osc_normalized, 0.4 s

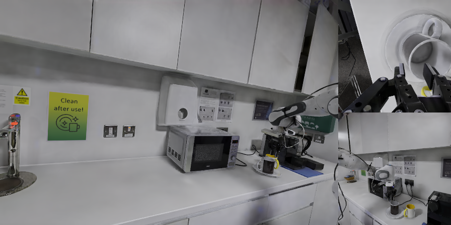R 490 -283 157, 3 2 -100, 98 -22 2, 34. Camera -121 960 484, 86 -49 -10, -48 -87 12

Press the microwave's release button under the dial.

[0.159, 0.274, -0.004, 0.290, -0.107, -0.342, 0.23]
